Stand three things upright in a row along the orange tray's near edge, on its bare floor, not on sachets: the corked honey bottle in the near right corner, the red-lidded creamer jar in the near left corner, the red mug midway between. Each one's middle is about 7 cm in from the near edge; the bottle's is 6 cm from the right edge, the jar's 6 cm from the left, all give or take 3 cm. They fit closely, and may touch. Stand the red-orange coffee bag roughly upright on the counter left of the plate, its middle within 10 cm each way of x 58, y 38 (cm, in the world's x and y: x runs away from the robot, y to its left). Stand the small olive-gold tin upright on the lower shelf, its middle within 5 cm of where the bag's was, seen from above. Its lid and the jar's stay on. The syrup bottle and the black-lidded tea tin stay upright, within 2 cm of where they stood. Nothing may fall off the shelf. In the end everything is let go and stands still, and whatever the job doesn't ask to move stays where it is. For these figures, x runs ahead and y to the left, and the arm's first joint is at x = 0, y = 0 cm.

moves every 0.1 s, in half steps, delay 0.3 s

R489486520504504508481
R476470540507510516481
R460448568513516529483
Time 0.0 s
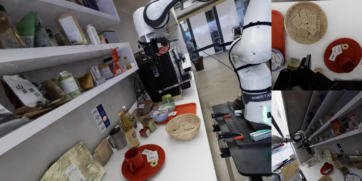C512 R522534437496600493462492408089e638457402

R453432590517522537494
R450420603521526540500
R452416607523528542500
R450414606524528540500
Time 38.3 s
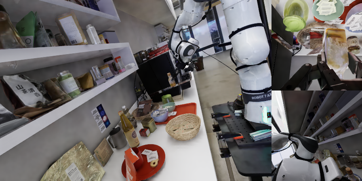C512 R555571539435569531459502409042e612457428

R533580475499494507490
R530580478499494507490
R521586481499496507490
R514588486499498507490
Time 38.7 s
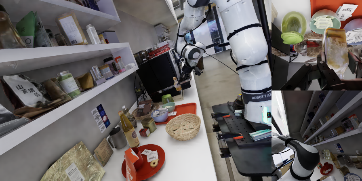C512 R563583536433569527463501407042e608459432

R509588489501498508490
R501592496501500508490
R494592501501500508490
R489588507501500506490
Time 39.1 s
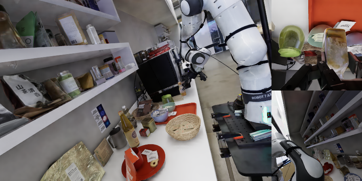C512 R568596533433570525466501406042e601463440

R488564508501502506490
R487554510502502507490
R487542510501502508490
R488536508502502510490
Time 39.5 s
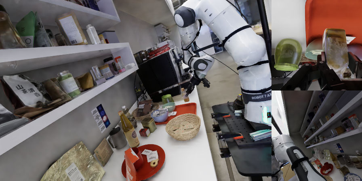C512 R569610531432570524467501406042e593470448

R491530508502504510490
R491524508502504510490
R489518507502504510490
R489508507502504510490
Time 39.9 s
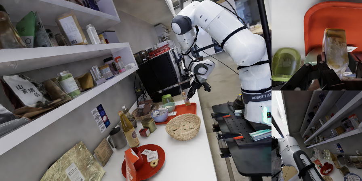C512 R569618532433570524467500406042e588476453

R488504506502504510490
R488504506502504510490
R488506506502504510490e491512508
R488508506502502510490e488514508
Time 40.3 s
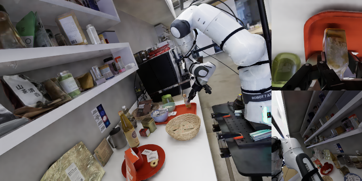C512 R569623532433570524467500406042e586479456

R489504504502502507490
R491498505502504507490
R493494505502504507490
R493494502502504507490
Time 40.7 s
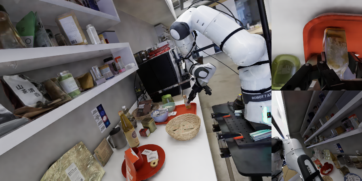C512 R569625532432569524467500406042e585481457

R493494502502504507490
R493494502502504507490
R494494501
R496494499
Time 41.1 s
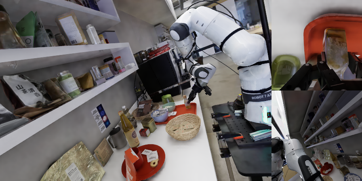C512 R568625533432569524467500406042e584482458

R497494497
R498494496
R499496494
R501496496
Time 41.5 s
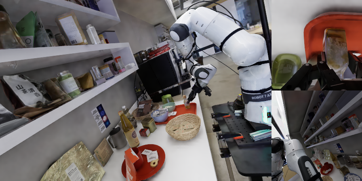C512 R568625533430567525466500406042e584483458

R501496496
R500496497
R498494499
R498494499
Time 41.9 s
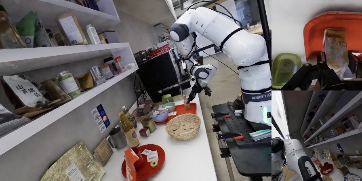C512 R568625533430567525466500406042e584482458

R498494499
R500494500
R500496500
hold
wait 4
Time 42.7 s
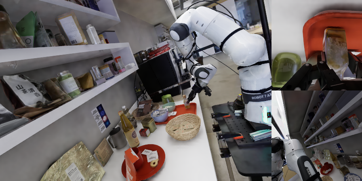C512 R568624533430567526465500406042e584482457

R500506500
R500510500
R500510500
R502510501
R500510503500500500540
R500510503500500500540
R500510503500500500540
R500510503498500499532
R499510502498500499523
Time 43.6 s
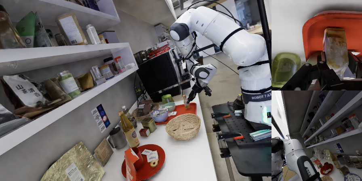C512 R568624532430567526466500406046e584482457

R499510502498500499514
R499510502498500499505
R499510502
R500508503
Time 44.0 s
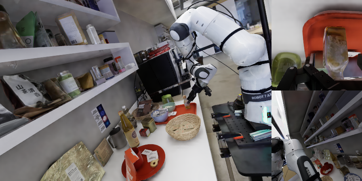C512 R568624532430567526466500406079e584482457

R499506504
R501502506
hold
hold
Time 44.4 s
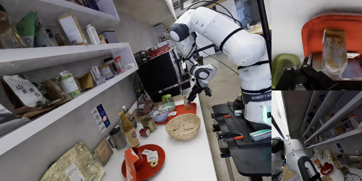C512 R568625532430567525466500406082e584482458

hold
R516476493
R533452485
R544410474
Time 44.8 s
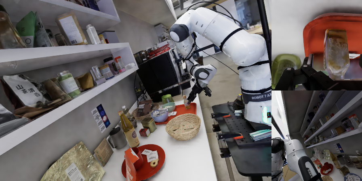C512 R568626533430567525466500406082e584483458

R551374459
R527344445
R499330432
R482370434
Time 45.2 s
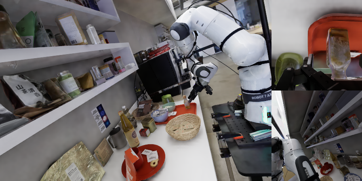C512 R572622533431568526466501406082e586480456

R467376427
R465380423
R467384427
R466382431
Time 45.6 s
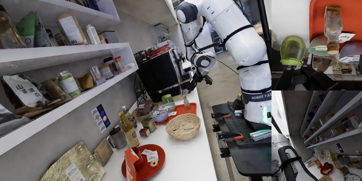C512 R574602530431567527465502406082e599465442

R477414443
R486448450
R494478459
R498496465
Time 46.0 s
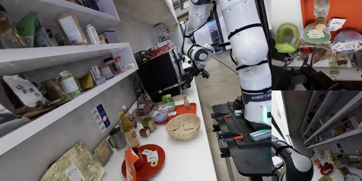C512 R569587525432568527465501406082e614458429

R498504470
R497504475
R498502480
R497498487
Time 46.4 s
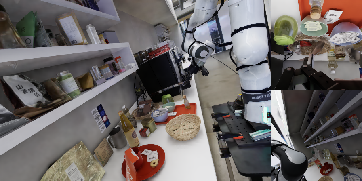C512 R568581522430566527464501407082e622456424

R499496494
R501496498
hold
hold
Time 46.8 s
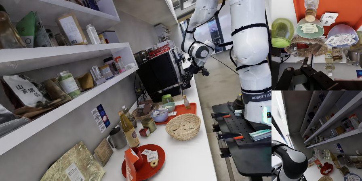C512 R568582519431568525466500406082e623456423

hold
hold
hold
hold
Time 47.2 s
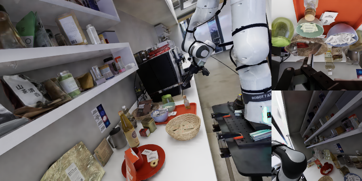C512 R568581519430567525465500406082e624456422

R497506500e491500505
R487518500494504498500e476502514
R470534499489508494500e451504525
R450556498480514489500e420508538
R432576499476520485500e384514545
R416594499474524479500e346524547
R408606500475528474500e315536538
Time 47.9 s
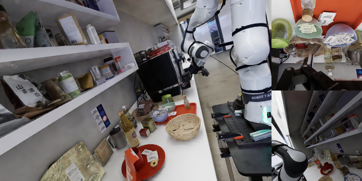C512 R566583518431568524464497407082e622456423

R398610499477534471500e284550515
R385606499485536467500e262566482
R378598499495538465500e252584443
R373584498505536468500e260602406
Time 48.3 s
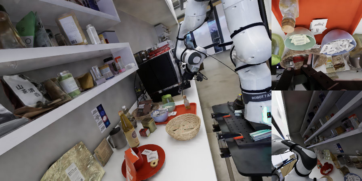C512 R554593514438575521454487412082e608458426

R371568494514536473500e279618372
R366550487522534479500e306632343
R360532479529530490500e338642322
R356516468532526498500e372650311
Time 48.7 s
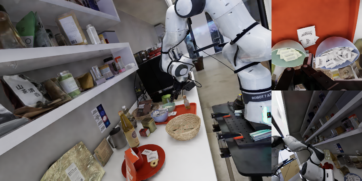C512 R535604508452584525439488422082e581466419

R358504459535522505500e406652311
R366494453532516511500e437650320
R377490449531512515500e463642339
R396488454527510517500e480628366
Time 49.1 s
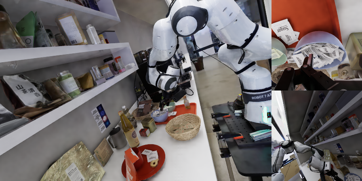C512 R513607499459583538428497431082e561480396

R418492464521508515500e488608397
R446498484517506511500e490584433
R471502504512504507500e488558467
R488506518507504503500
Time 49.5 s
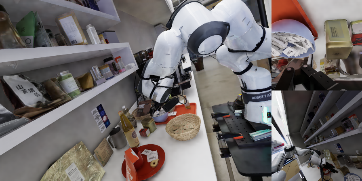C512 R494604487456575550425499434082e557495373

R494508523506504502500
R496508520
R495510516
R494512513
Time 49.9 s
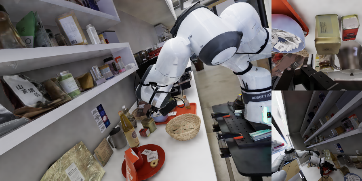C512 R490603484454571554424500435082e558502365

R494514513
R498514509
R499512504
R500508500
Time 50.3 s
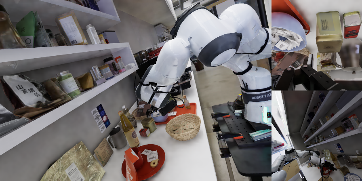C512 R489603485454569555423500436082e557503365

R500502497
R498498496
R501498496
R501498496
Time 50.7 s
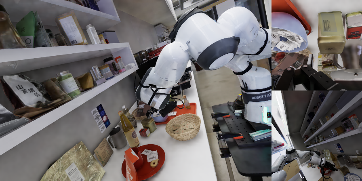C512 R489604487454569556423501436082e556505366

R503498497
R503498497
R503498497
R503498497
R503498497
R503498497
R503498497
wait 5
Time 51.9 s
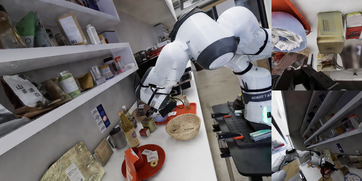C512 R489604486454569556423501436082e556505366

hold
hold
hold
R494528511497490497500
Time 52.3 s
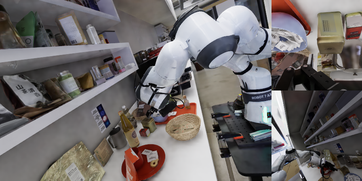C512 R489604486454569556423501436082e556504367

R489556520494482495500
R487574528492478494500
R484584539494484495500
R479582542498488496500
R471576539500492497500
R469570532501494498500
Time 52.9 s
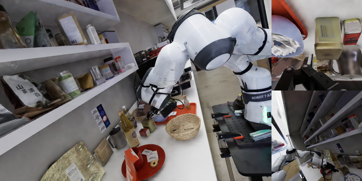C512 R488609487452572550428500431082e554506368

R475552524
R478546521
R481542520
R481542520
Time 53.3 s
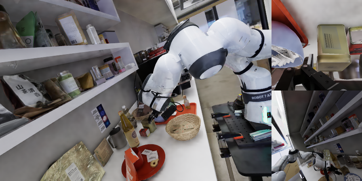C512 R486618491451573547431499428082e549512372

R482542522
R485542521
R486540520
R486540520
